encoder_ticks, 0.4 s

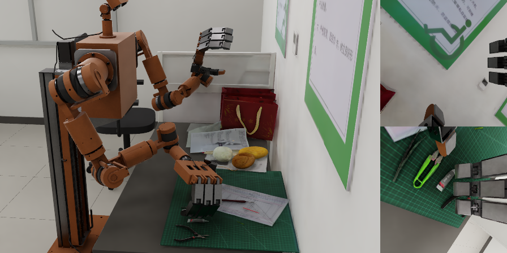R joints 114 -92 -127 -82 -76 98 63, 425 -373 36, -13 8 -99, 35 94 3, 33, tips -135 -55 129, -132 -93 126, -110 -121 125, -87 -146 112. L joints -113 -96 -158 96 -127 -122 -66, 460 401 409, 93 2 -38, 38 -2 92, 121, tips -131 38 143, -217 178 106, -191 209 105, -162 233 93. Camera 517 -1776 866, -10 93 -34, 99 10 0
3346,996,600,1117,1185,3161,2767,33,-135,-55,129,-132,-93,126,-110,-121,125,-87,-146,112,763,959,256,3138,606,665,1295,121,-131,38,143,-217,178,106,-191,209,105,-162,233,93

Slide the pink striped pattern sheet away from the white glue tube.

3351,975,579,1126,1180,3155,2774,33,-135,-55,129,-133,-94,127,-111,-122,125,-88,-147,112,761,965,255,3135,606,665,1294,121,-132,38,143,-216,178,107,-191,208,106,-162,233,93
